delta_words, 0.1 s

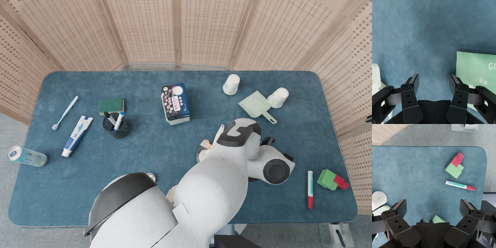R 550 544 177, 0 100 -1, 2 -1 -100, 85. L 319 825 204, 23 89 40, -46 46 -76, 50. Camera 856, 1 93 36, 100 -1 0

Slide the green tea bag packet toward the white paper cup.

R right 0 close 1 L left 29 down 6 near 48 tipnear 1 ccw 5
